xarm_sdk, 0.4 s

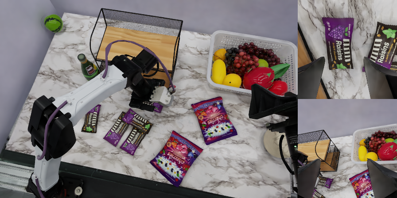R 331 -267 395, 99 12 -8, 9 -95 -30, 86. L 375 30 61, -10 -46 -89, -98 20 1, 72. Camera 134 -29 779, 32 7 -94, 18 -98 -1
right.set_servo_cartesian([331.0, -266.9, 394.5, -104.4, -72.2, -69.6])
right.set_gripper_position(850)
left.set_servo_cartesian([375.4, 30.0, 61.1, 179.6, -27.7, -101.1])
left.set_gripper_position(715)

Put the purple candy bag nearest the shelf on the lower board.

right.set_servo_cartesian([331.0, -266.9, 394.6, -104.4, -72.2, -69.7])
left.set_servo_cartesian([387.0, 16.7, 27.1, 180.7, -31.9, -101.6])
left.set_gripper_position(711)
